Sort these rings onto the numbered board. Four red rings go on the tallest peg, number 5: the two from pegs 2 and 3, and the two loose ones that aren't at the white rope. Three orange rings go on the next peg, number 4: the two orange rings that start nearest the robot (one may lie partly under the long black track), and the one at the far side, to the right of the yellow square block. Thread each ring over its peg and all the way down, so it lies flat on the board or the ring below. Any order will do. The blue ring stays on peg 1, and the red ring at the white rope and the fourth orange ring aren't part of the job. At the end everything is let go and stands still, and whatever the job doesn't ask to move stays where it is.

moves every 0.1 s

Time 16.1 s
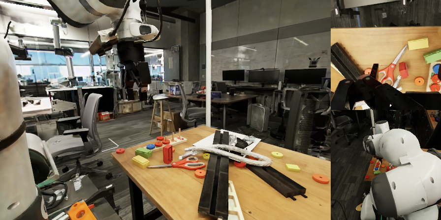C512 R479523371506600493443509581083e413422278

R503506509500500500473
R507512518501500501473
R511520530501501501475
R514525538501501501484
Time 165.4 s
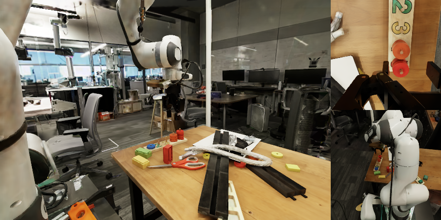C512 R508552433499600500443499582056e466431336

hold
hold
hold
hold
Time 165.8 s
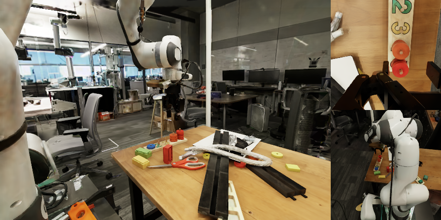C512 R508552433499600500442499582056e466431336

done
